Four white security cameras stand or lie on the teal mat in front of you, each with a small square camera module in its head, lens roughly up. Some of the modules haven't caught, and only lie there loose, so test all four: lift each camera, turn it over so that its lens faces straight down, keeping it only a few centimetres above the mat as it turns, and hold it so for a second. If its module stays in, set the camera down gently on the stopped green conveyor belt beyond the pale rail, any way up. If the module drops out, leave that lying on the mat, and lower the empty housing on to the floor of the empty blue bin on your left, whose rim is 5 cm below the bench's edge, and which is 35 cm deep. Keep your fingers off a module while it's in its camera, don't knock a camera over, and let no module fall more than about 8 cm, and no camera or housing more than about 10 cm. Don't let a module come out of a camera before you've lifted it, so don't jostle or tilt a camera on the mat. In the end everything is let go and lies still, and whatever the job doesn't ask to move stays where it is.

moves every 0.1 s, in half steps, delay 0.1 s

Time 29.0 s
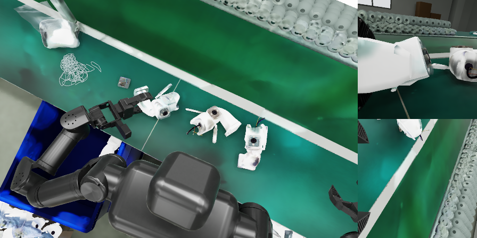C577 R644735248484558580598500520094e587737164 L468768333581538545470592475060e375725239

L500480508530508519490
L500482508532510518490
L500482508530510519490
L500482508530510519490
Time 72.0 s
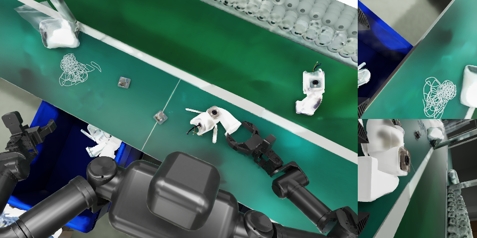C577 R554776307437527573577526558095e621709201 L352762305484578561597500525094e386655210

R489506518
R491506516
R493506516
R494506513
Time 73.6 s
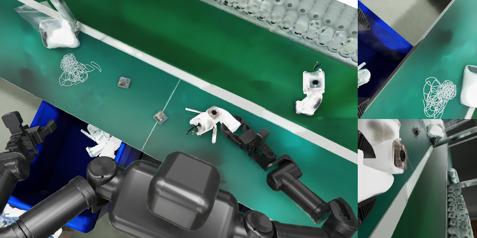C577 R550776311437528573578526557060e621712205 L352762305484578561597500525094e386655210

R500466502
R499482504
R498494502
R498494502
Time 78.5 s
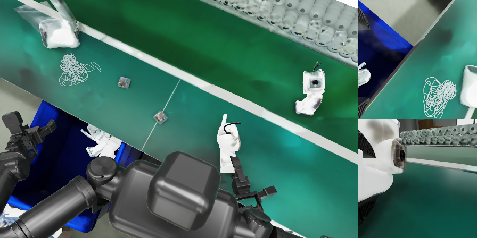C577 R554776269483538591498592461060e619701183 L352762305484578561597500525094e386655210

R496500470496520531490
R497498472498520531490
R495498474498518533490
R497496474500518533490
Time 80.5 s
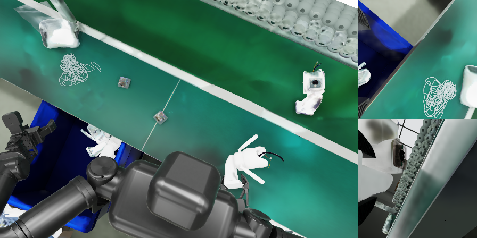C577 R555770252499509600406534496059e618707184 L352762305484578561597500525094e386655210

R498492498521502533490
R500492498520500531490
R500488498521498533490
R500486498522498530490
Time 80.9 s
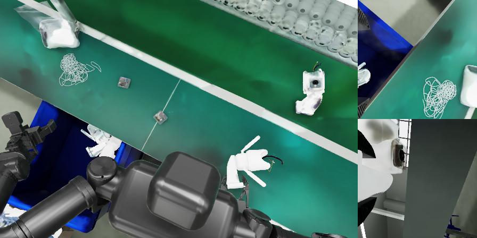C577 R555767252499495600401513500059e617714187 L352762305484578561597500525094e386655210

R498484498522496530490
R498492500514496518490
hold
hold
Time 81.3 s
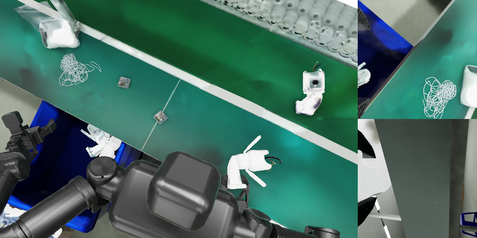C577 R555765252499485599400501499059e615720190 L352762305484578561597500525094e386655210

hold
hold
hold
hold
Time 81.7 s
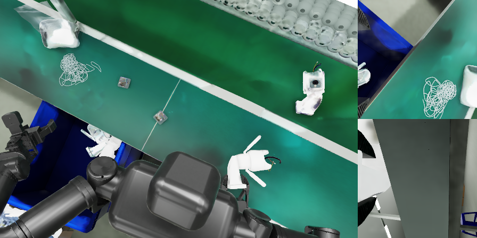C577 R555765252499485599400501499059e615720190 L352762305484578561597500525094e386655210

hold
hold
hold
hold
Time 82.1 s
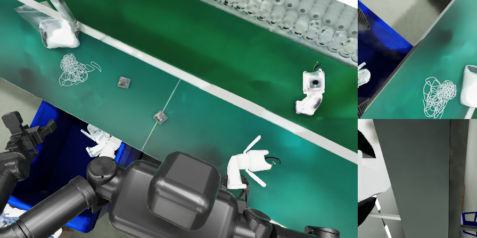C577 R555765252499485599400500499059e615720190 L352762305484578561597500525094e386655210

hold
hold
hold
hold
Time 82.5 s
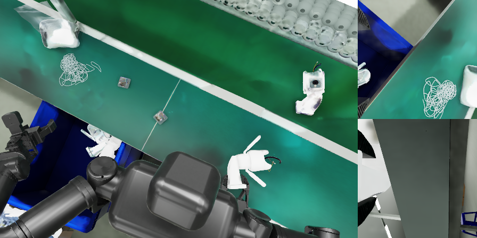C577 R555765252499485599400500499059e615719190 L352762305484578561597500525094e386655210

hold
R500456498
R500410498
R531398510
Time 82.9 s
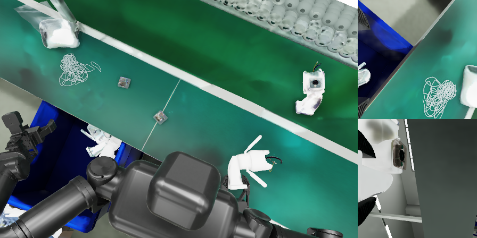C577 R555757252499485599400501499059e617713187 L352762305484578561597500525094e386655210

R557406521
R542446516502506479490
R511482506502508459490
R500496502501510431490
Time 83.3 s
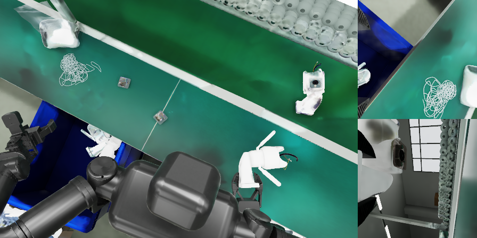C577 R562746255499485599403523503059e619695181 L352762305484578561597500525094e386655210

R500498500501514410490
R500496500500516406490
R498496500500516406490
R500496500500516406490
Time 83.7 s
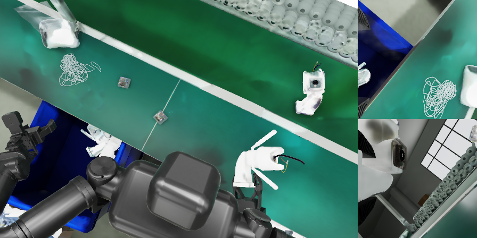C577 R563745255499484599435575511059e618691179 L352762305484578561597500525094e386655210

R500496500500516404490
R500498500499514421490
R500498498500514435490e498564511
R500500498500508469490
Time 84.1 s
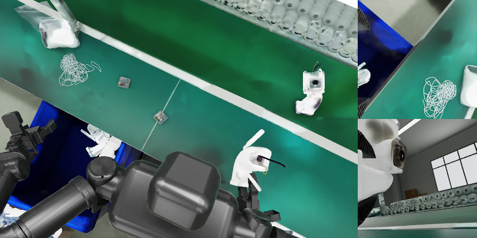C577 R563745255499484599488598516059e618697180 L352762305484578561597500525094e386655210

hold
hold
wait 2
R497498507504496497490e500500502
R491494526514486489490e502506508
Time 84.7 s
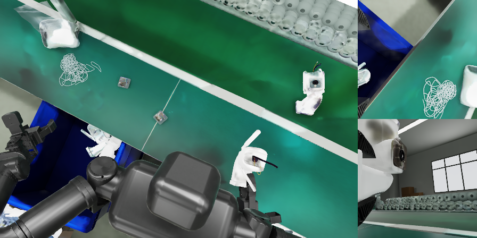C577 R562745255498484599490598516059e618701181 L352762305484578561597500525094e386655210

R483488550528474476490e503512516
R477486570539466462490e507518525
R476490584545460446490e507522533
R482500597546460434490e510516539
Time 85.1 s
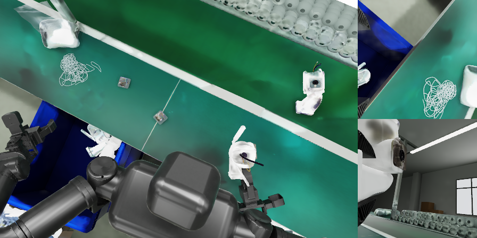C577 R556743268468465588508592539059e619704186 L352762305484578561597500525094e386655210

R501508608544466424490e510512543
R523514618539476417490e510506543
R546512621533488418490e510498539
R561504616527498430490e509496535
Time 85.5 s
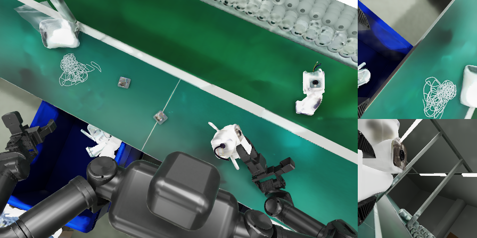C577 R558747290433474569543562566059e621705193 L352762305484578561597500525094e386655210

R562496598522504445490e506496529
R543492565514504467490e503498518
R520494529506502489490e502500508
R505496507
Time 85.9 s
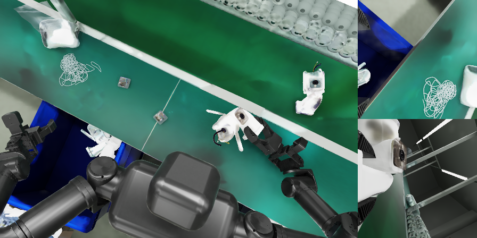C577 R567746304428485568557542570059e622705198 L352762305484578561597500525094e386655210

hold
R502496502
R502496502
R502496502
R502498502
hold
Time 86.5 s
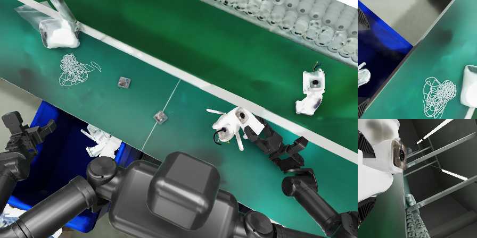C577 R567746304428485568557542570059e622705198 L352762305484578561597500525094e386655210

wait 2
R503506514500502498490e499504506
R509528545494506491490e499516525
R518554590489512484490e497530547
R527568629488518480490e491544571
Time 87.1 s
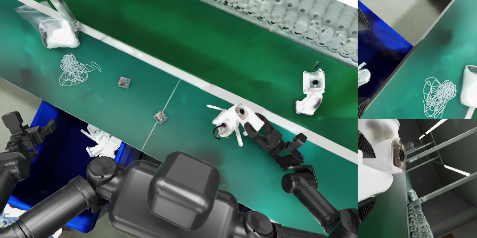C577 R569755317432495573565542564059e621710207 L352762305484578561597500525094e386655210

R537572658487524476490e485550589
R548570674486530472490e477548600
R556560681486534472490e468544606
R556546672487536476490e461536603
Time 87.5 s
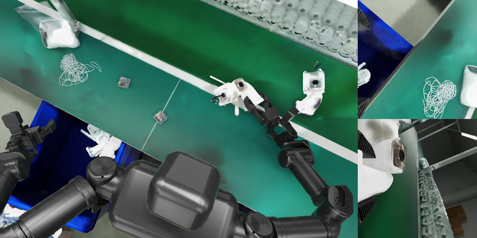C577 R579770352451515586584534542059e616719225 L352762305484578561597500525094e386655210

R554532652488536478490e458528596
R547522625490532482490e459520581
R538510590493524487490e465512562
R524506552495516493490e479506537
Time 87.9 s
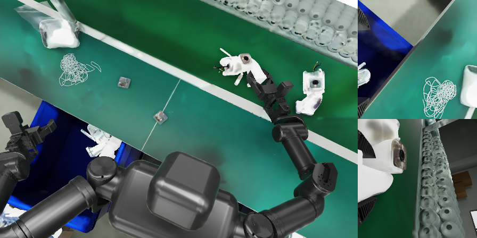C577 R586775374470526592594526523059e610723238 L352762305484578561597500525094e386655210

R514500522497508496490e492502514
R505500505
hold
hold
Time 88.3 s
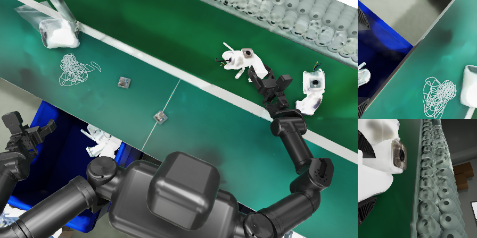C577 R588775377473527593595525520059e607724242 L352762305484578561597500525094e386655210

hold
R504510501
R504520501
R502518500
R500512498
R500506498500500500536
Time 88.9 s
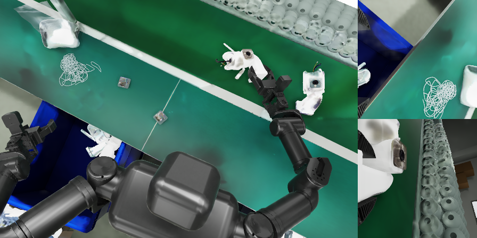C577 R588777377474527593595525520059e607725243 L352762305484578561597500525094e386655210

R500504498500500500536
R500504498500500500532
R500506498500498500517
R500508498498498500505
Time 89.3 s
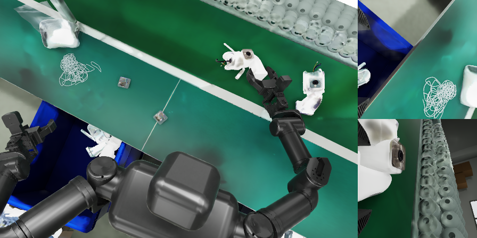C577 R588777377473526593595525520094e606725243 L352762305484578561597500525094e386655210

R500508498
R500506498
hold
R508468470
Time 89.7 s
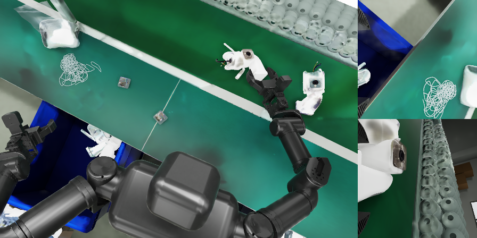C577 R588777377473527593595525520095e608723240 L352762305484578561597500525094e386655210

R515432442
R521410433
R512406435
R504444460
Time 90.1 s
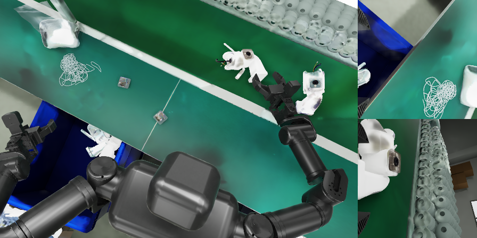C577 R592763364473528592595525520095e616717230 L352762305484578561597500525094e386655210

R498478490
R494498499
hold
hold
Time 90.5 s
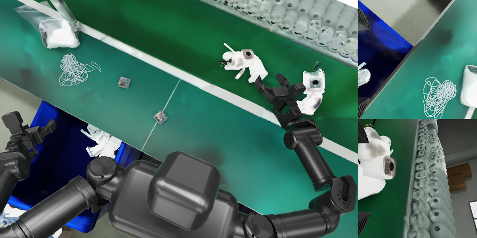C577 R592760362473527592595525520095e618714226 L352762305484578561597500525094e386655210

hold
hold
hold
hold
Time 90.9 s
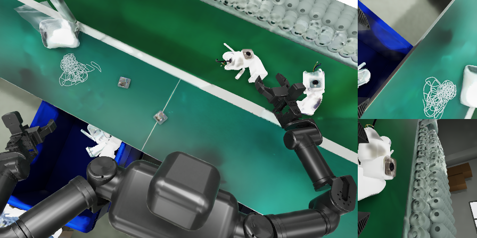C577 R592760362473527592595525520095e618714226 L352762305484578561597500525094e386655210

hold
hold
hold
hold
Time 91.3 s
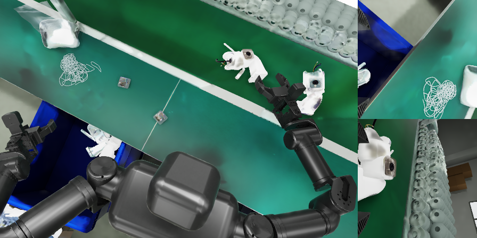C577 R592760362473527592595525520095e618714226 L352762305484578561597500525094e386655210

hold
hold
hold
hold
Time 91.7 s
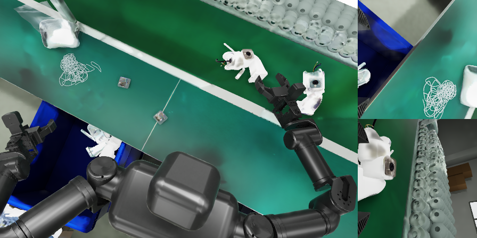C577 R592760362473527592595525520095e618714226 L352762305484578561597500525094e386655210

done
